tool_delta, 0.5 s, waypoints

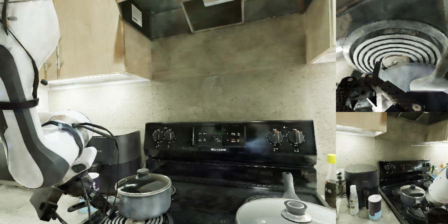R -191 291 585, 43 81 39, -68 0 74, 88. Camera 405, 0 1 100, 100 4 0

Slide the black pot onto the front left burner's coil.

R495508525500501497460
